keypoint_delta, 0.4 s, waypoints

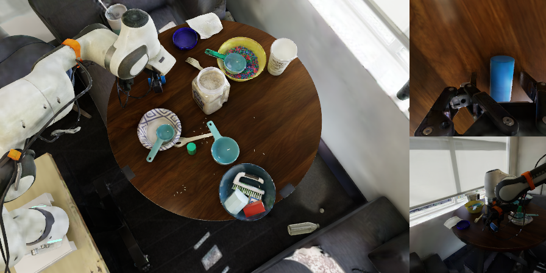R -170 961 505, 1 100 -1, -18 1 98, 67. Camera 968, 0 96 29, 100 0 0

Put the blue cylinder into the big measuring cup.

R495498501500499505502499496
